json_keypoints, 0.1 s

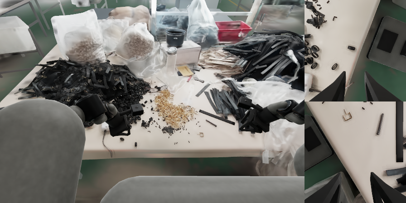R 442 -334 158, 21 35 -91, 87 -50 1, 40. L 412 162 157, 12 -33 -94, -94 -35 1, 26. Base. Camera 63 61 690, 70 0 -72, 0 -100 1
{"right": {"points": [416.8, -376.2, 267.2, 415.8, -319.3, 157.5, 467.6, -348.9, 157.9]}, "left": {"points": [398.5, 201.6, 269.1, 390.7, 154.4, 156.7, 434.0, 170.3, 156.5]}, "base": [0.0, 0.0, 0.000]}

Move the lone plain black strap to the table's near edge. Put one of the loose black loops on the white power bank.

{"right": {"points": [416.8, -376.4, 267.2, 415.7, -319.4, 157.5, 467.8, -349.2, 157.9]}, "left": {"points": [398.4, 201.4, 268.9, 390.6, 154.3, 156.5, 433.7, 170.1, 156.2]}, "base": [9.8, 1.3, 0.000]}
